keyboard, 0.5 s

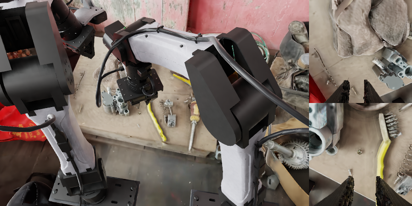R -38 631 365, 0 100 0, 93 0 36, 25. L -179 556 476, 25 97 7, 81 -17 -56, 17. Camera 701, 0 87 50, 100 0 0

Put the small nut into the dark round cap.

R> a1 f7 x1 L> r2 w5 k1 q1 x17
